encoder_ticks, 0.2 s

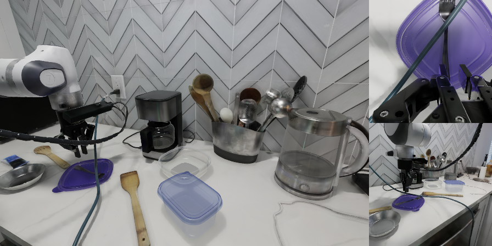R joints 13 2 7 -123 0 126 -75, 514 192 83, 0 1 -100, -100 -8 0, 22. Camera 242 -422 400, 78 51 -36, 53 -84 -3
2198,2071,2132,651,2050,3486,1200,22

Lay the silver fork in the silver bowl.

2197,2073,2131,646,2041,3494,1199,22
